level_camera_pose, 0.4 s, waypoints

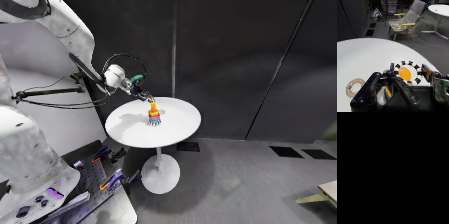R -126 277 689, 86 50 -12, -13 -1 -99, 59. Camera 498, 0 49 87, 100 1 0
R469569422586550488487499401059

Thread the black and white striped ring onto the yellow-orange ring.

R470569423586550491490500400044
